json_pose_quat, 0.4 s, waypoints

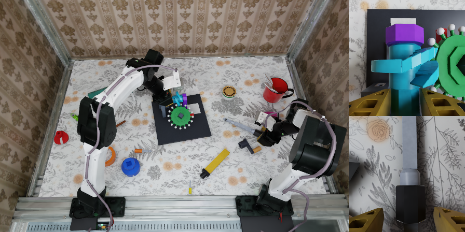R 285 -347 24, 23 39 -89, 87 -50 1, 48. L 405 36 125, 4 -49 -87, -98 -17 5, 26. Camera -161 0 965, 50 2 -87, 0 -100 -2
{"right": {"position": [0.285, -0.347, 0.024], "rotation": [0.115, -0.842, -0.487, -0.204], "gripper": 0.048}, "left": {"position": [0.405, 0.036, 0.125], "rotation": [0.183, 0.745, -0.616, 0.177], "gripper": 0.026}}

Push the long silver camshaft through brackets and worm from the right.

{"right": {"position": [0.288, -0.345, 0.023], "rotation": [0.114, -0.845, -0.483, -0.201]}, "left": {"position": [0.406, 0.036, 0.125], "gripper": 0.000}}
